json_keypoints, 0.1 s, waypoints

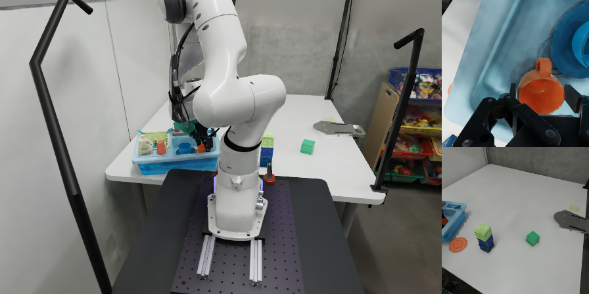R 436 188 62, 7 -8 -99, 72 69 -1, 71. Camera -662 -32 725, 86 11 -50, 13 -99 0
{"arm": {"points": [428.3, 197.3, 181.6, 403.7, 156.0, 62.6, 469.1, 219.2, 61.9]}}

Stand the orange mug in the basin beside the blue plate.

{"arm": {"points": [409.4, 188.8, 254.9, 384.8, 147.2, 136.0, 450.4, 210.6, 135.2]}}
